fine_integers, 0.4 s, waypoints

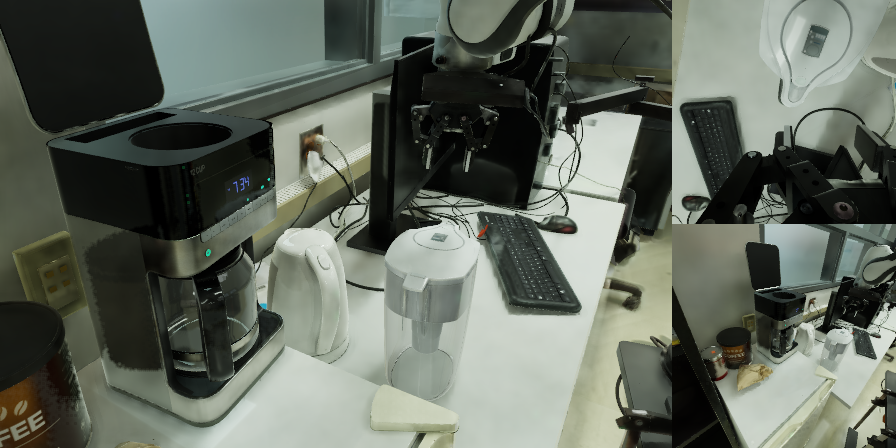R 516 -318 371, 6 -13 -99, 98 21 3, 58. Camera 407 512 654, 31 -84 -44, -94 -35 0
51581,-31770,37122,18920,23427,-929,5795

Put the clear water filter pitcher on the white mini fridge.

49998,-36115,28395,23060,21368,31,5777
